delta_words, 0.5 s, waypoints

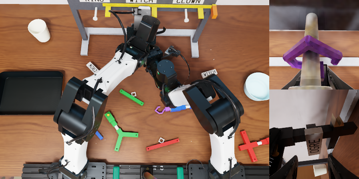R 37 776 463, -40 10 91, 2 99 -10, 37. L 27 722 518, 4 51 86, 100 -3 -3, 23. Camera 892, 0 94 34, 100 0 0

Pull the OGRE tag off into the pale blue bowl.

R left 7 down 6 away 29 tipaway 6 open 1 L right 0 tipaway 0 close 16
